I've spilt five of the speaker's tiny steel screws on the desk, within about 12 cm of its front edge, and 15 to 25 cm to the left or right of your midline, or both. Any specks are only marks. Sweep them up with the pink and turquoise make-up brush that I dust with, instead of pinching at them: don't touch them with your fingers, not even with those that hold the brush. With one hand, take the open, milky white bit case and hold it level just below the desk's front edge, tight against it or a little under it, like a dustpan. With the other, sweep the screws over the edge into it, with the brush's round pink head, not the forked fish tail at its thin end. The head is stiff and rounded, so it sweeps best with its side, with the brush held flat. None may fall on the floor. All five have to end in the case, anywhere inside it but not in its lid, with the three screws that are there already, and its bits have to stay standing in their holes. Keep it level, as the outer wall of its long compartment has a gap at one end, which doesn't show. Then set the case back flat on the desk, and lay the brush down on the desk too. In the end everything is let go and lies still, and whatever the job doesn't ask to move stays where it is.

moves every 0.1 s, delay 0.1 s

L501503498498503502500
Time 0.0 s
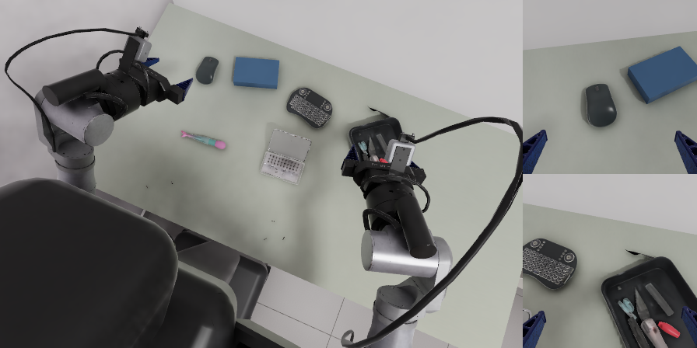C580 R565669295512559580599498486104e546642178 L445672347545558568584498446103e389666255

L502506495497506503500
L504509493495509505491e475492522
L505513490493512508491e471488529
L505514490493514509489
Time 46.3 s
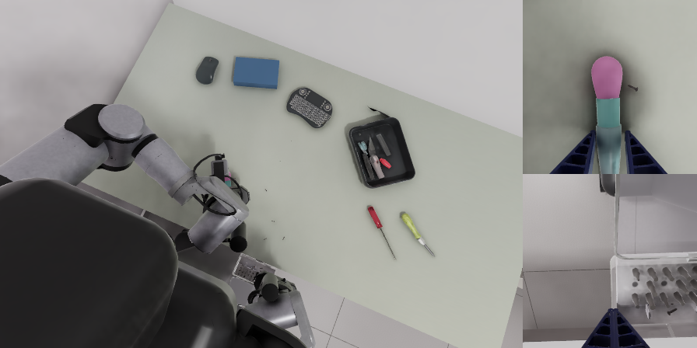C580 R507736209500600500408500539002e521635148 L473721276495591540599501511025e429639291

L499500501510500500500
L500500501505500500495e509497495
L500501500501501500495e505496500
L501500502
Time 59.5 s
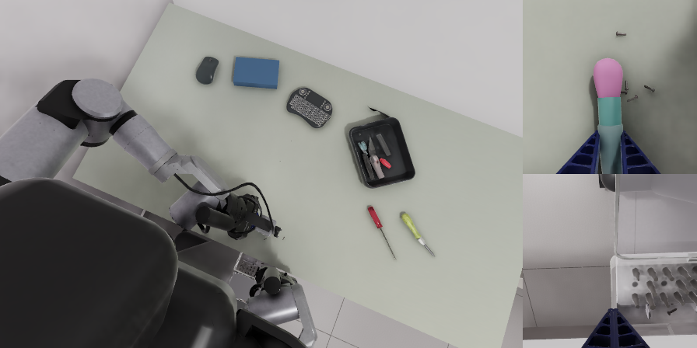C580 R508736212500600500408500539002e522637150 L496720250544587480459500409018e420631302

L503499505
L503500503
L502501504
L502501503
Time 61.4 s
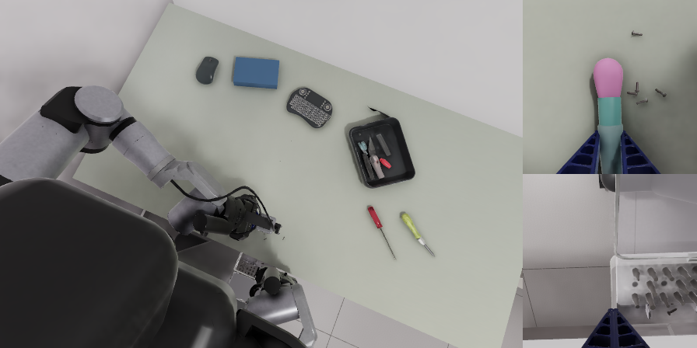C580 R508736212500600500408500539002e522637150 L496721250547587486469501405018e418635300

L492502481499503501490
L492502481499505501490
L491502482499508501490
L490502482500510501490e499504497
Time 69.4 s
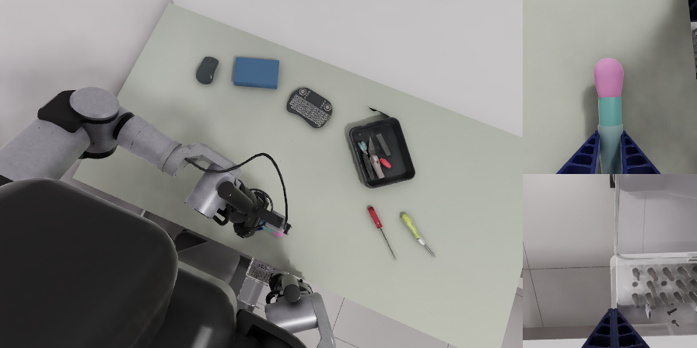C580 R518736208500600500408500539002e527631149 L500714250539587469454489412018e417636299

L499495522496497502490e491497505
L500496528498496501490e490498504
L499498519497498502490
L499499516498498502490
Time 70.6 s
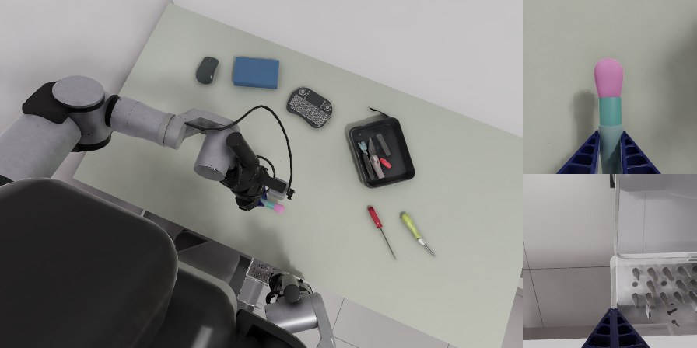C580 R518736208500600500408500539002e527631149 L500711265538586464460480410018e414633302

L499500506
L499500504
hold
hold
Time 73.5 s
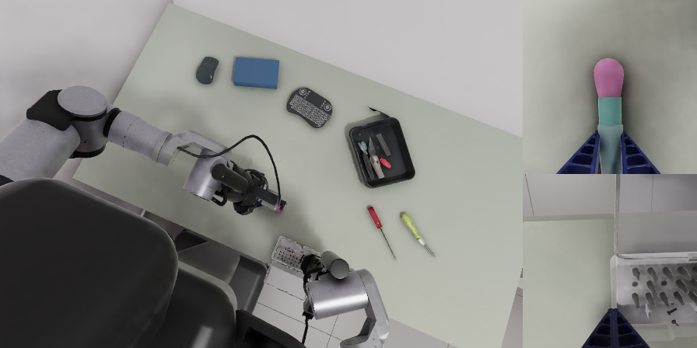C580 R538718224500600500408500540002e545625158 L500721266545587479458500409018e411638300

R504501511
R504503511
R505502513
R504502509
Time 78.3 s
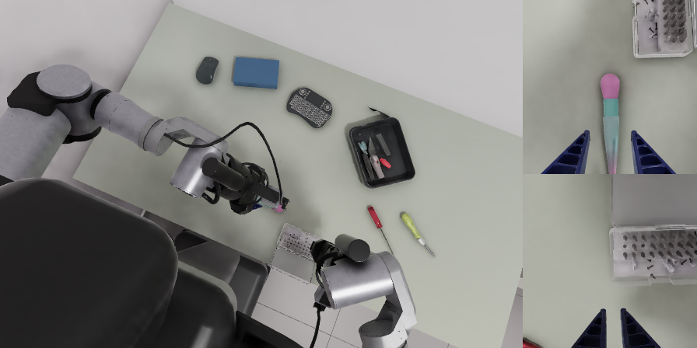C580 R541701233500600500408500539013e551624165 L500701266545587479458500409035e411629305

hold
hold
hold
hold
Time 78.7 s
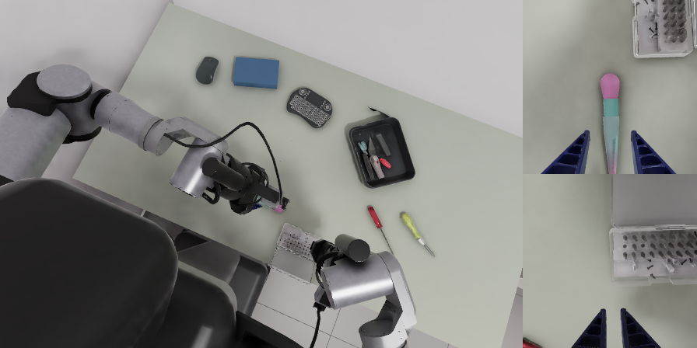C580 R541701233500600500408500539013e551624165 L500701266545587479458500409035e411629305

done
